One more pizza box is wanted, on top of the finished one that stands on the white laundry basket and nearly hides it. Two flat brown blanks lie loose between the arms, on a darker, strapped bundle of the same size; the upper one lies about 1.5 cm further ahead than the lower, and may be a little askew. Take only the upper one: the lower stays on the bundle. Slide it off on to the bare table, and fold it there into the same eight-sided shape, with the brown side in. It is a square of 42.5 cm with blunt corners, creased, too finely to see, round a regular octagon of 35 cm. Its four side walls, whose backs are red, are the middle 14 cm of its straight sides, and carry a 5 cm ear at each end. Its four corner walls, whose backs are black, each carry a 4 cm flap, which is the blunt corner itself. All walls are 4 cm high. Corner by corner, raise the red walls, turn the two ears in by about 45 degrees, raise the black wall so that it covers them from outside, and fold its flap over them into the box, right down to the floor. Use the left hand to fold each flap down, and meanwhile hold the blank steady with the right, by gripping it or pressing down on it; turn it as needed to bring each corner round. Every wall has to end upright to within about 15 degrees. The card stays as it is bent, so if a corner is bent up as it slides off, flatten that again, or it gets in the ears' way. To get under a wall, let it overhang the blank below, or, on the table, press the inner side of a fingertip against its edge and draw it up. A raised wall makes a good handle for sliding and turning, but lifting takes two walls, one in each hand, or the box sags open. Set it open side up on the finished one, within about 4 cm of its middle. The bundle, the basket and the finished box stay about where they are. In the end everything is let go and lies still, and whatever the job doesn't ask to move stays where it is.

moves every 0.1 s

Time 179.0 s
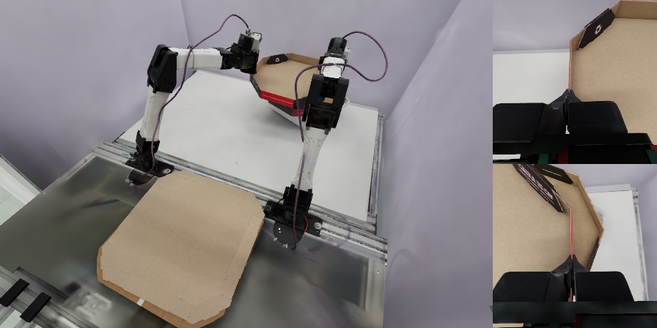C549 R595638478537561570589498455001 L516635512540536584591498458002

R535503518501493500500 L530511509497495505500
R522503514500494500500 L516512505497495506500
R515508512500493500500 L510517503496495506500
R510512511500494500500 L505520503496495506500
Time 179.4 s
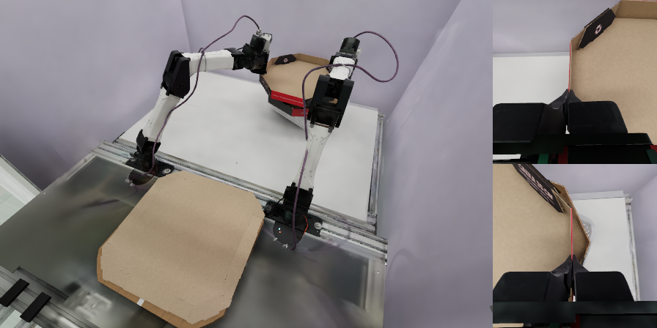C549 R605640480536562570589498455001 L525637514539537584591499459002

R512513512501494500500 L507519505497496505500
R512512513501494500500 L506521505498496505500
R509509514501494500500 L503518505498496505500
R507506514502494499500 L501513505499496505500
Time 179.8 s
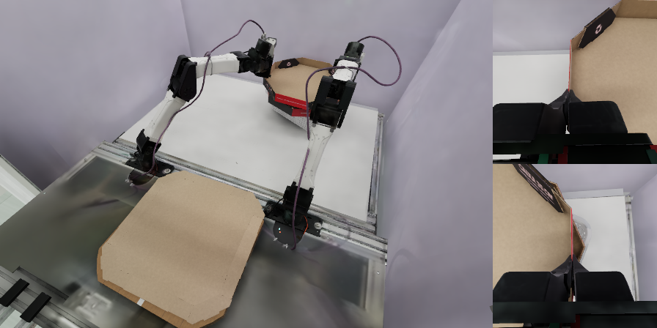C549 R610644481535563569590499456001 L530641515538538584591499459002

R505504512502494499500 L500509504499496504500
R505504510502494499500 L500509503499496504500
R502502511502494499500 L497508503499496504500
R500504511502494499500 L494510503499496504500
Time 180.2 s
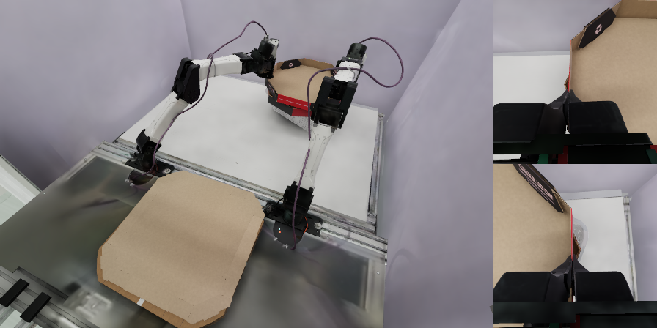C549 R612645481535563569590499456001 L532642515538538584591499459002

R497507511502494499500 L492512503499496504500
R496507510502494499500 L491512503499496504500
R496506510502494499500 L491512503499496504500
R496507509502495500500 L491512503498497504500
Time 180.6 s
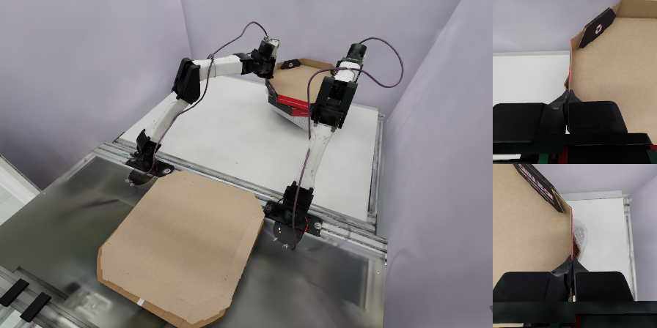C549 R612645481535562570590498456001 L532643515538538584591499459002

R496507509502495500500 L491511502498497504500
R496507509502495500500 L491511502498497504500
R496507509501495500500 L491511502498497504500
R497506508501495500500 L492510502498497504500
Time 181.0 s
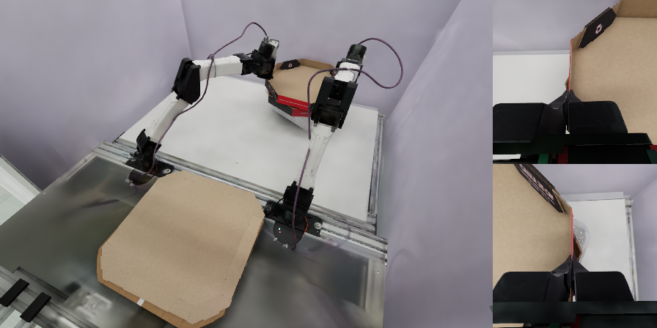C549 R612646482534562571591499458001 L532644515537538585592500461002

R497505506501496500500 L493508502498498504500
R498502504 L495507501499499503500
R499501502 L497505501
L499504501
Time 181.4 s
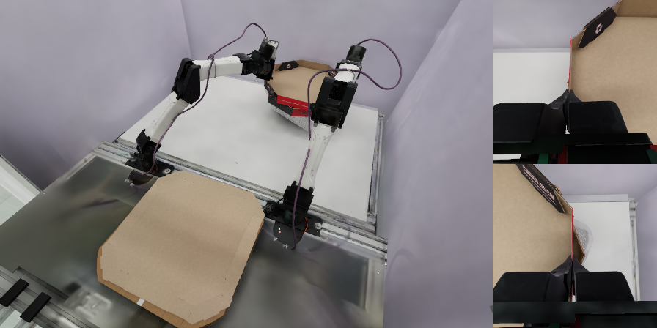C549 R611647483532561573592500460002 L531644515535540585593501462002

L499503501
L499503500
L500503500
L500503500
L500503500
L500503500
L501503499
L501502499
hold
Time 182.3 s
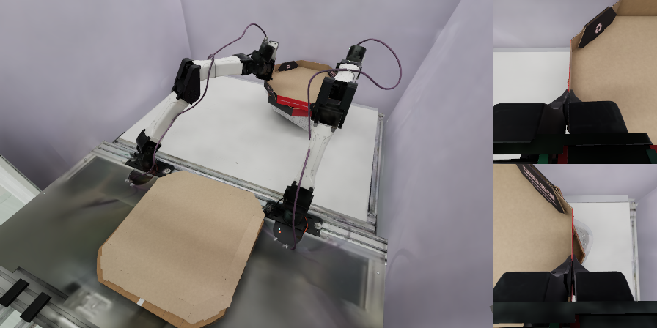C549 R611647484531561573592500461002 L530645515534540585593501462002

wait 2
R501502499 L501503500
R502504499 L502504499
R503506498 L503506499
R504508498 L504507499
R504507498499501499540 L503506500500500500540
R504505497499501499540 L503505500500499499540
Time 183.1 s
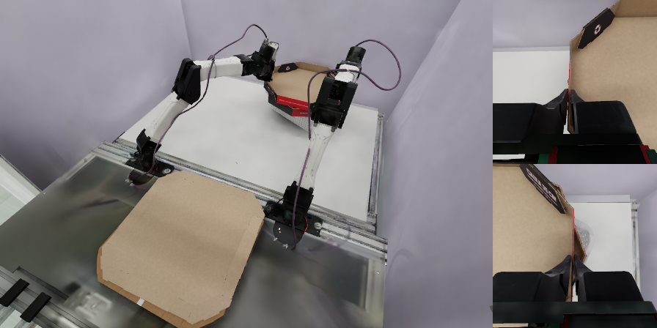C549 R611648484530561573593500462023 L530647515534541585592503462024

R505504497499502500532 L503503500500500499532
R507502497500503500500 L502498499
R507501497500504500500 L502495499
R507501497500504499500 L502495499
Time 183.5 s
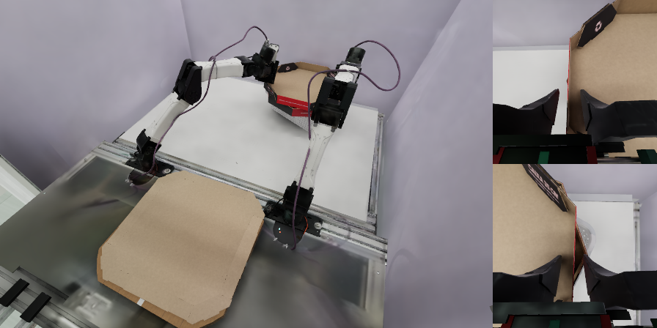C549 R610649484529561573593500464040 L531648515534541585592503462041

R507501497500504499500 L501496498
R504480490500504499505 L497476491500500499505
R499461482500503500505 L493456484500500499505
R494455471500503500510 L483449474500500499509
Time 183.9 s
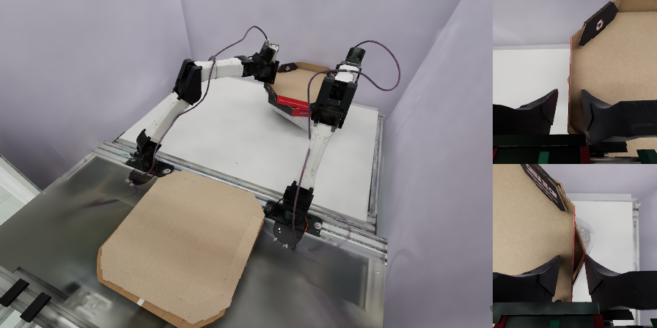C549 R610649483529563572593499463045 L530648515533542585593504462046

R489449462500502500507 L475443466501500498506
R487443458503502499500 L470442462501500496500
R488448454503502498505 L467442462502500495505
R489458452503502499505 L468449465502500494505
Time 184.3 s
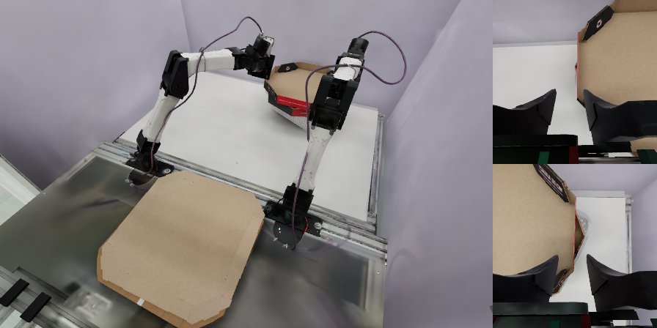C549 R606636473530562573593499463053 L521637505533543584592505462053

R491470454 L469462467502499496500
R494479465 L479470475502499496500
R494480471501501500506 L484471479502499495505
R494480475501500500506 L487473482502500494505
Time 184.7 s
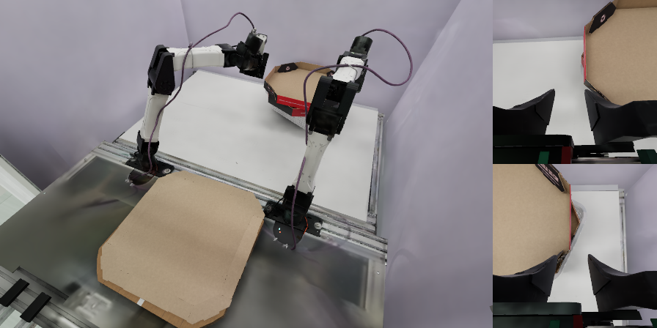C549 R604633463532562572592499461058 L514633498532543584592505462058

R493482475 L485474482502500495500
R494480476 L487471483502500494500
R494480478 L490469486503500494500
R494482481 L492472487503500494500
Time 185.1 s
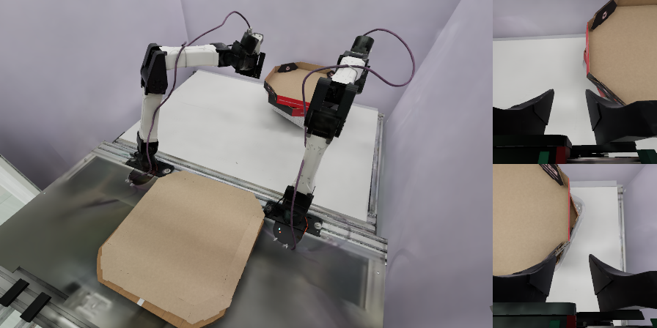C549 R603631459532562572592499460060 L511631495533543584592505462059

R495484483 L492476488502500495500
R496485484 L492478488502500495500
R496486483 L493477488502500495500
R496485483 L492477488502500495500
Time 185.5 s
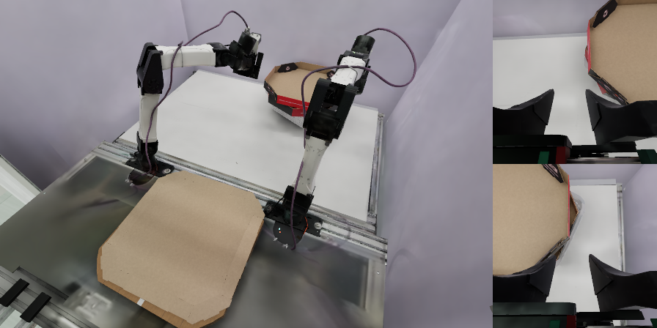C549 R602629456532562572592499460060 L508629492533543584592505462059

R496486486 L495477491502499495500
R497486489 L496479492502499495500
R497488491 L497481494502500496500
R498489491 L498482494501500496500
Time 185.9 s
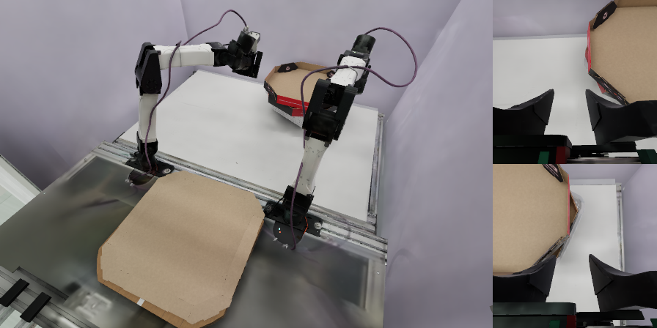C549 R601628455532562572592499460060 L508628492532542585592505462059

R498489491 L498482494501500496500
R498489491 L498482494501500496500
R498490492 L498483494501500496500
R498492495 L498486496
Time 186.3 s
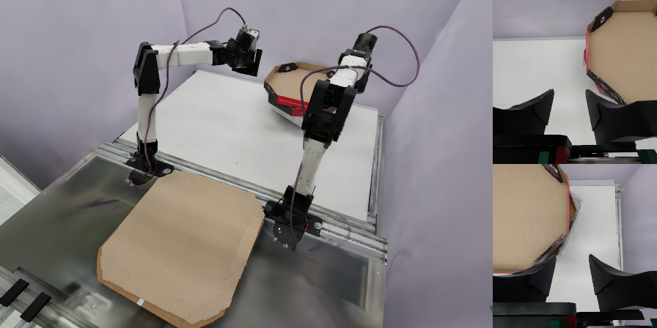C549 R601626453532561573592499461060 L508625490534540585592502462059

R499497498 L498492498
R500502500
R501504501 L500503501
R501503501 L501503501
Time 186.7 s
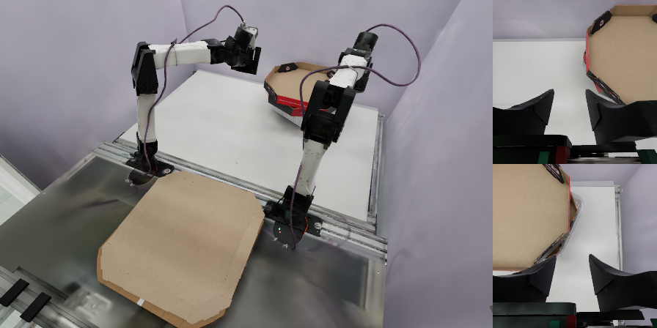C549 R601625453531561573592499461060 L507623490534540585593501462059

R501503502 L501502501
R501503502 L501501501
R501503502 L501501501
R501502502 L502501501
R501502502 L501501501
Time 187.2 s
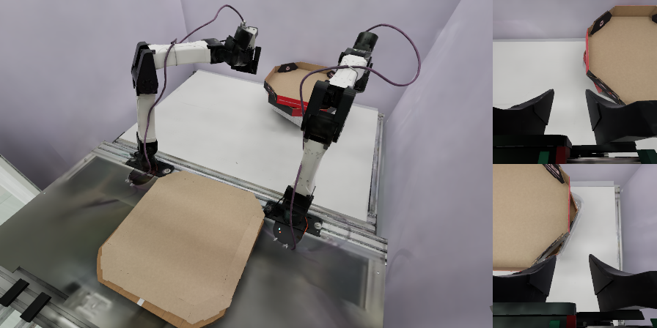C549 R601625453531561573592499461060 L507623490534540585593501462059

R501503501 L501502501
R501502501 L501504501
R501502501 L501504501
L501504501
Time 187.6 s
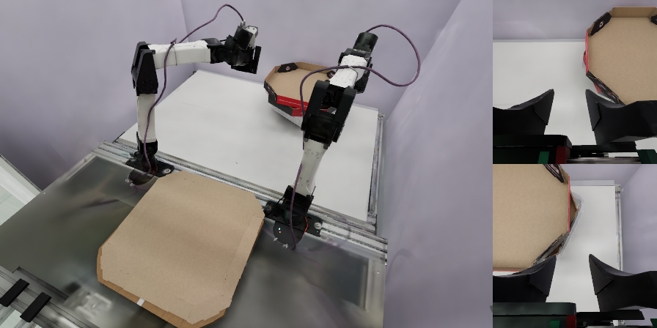C549 R601626453531561573592499461060 L507623490534540585593501462059

L501504501
L501504501
L501503501
hold
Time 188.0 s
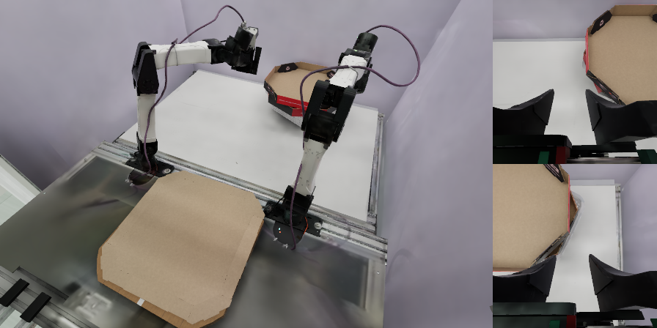C549 R601626453531561573592499461060 L507623490534540585593501462059

hold
hold
hold
hold
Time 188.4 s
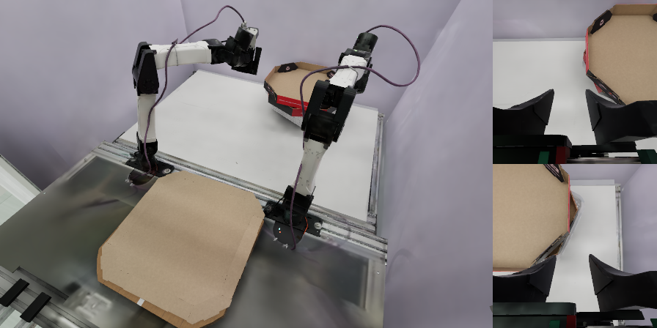C549 R601626453531561573592499461060 L508624490534540585593501462059

hold
hold
hold
hold
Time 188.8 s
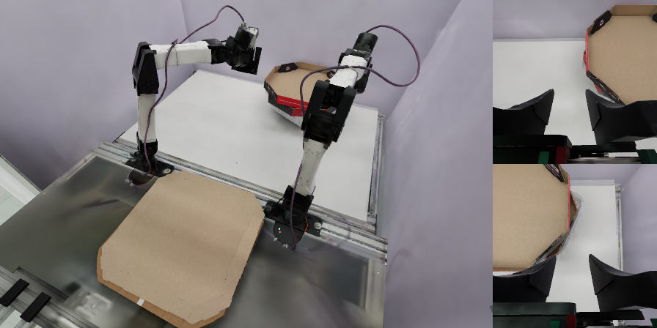C549 R601626453531561573592499461060 L508624490534540585593501462059

hold
hold
hold
hold
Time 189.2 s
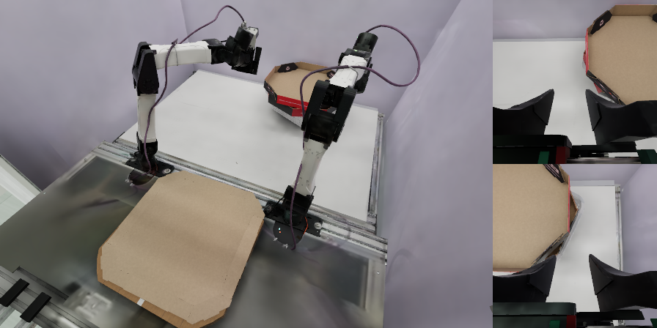C549 R601626453531561573592499461060 L508624490534540585593501462059

done
